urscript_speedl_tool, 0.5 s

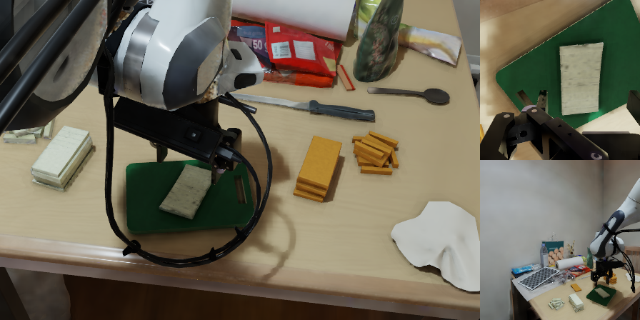R -24 677 570, -1 100 0, -92 -1 39, 82. Camera 743, 6 75 66, 100 -8 0

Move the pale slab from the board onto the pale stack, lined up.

speedl(in_tool([0.003, -0.002, 0.049, 0.00, 0.00, -0.05]), a=5)
rq_move(18)
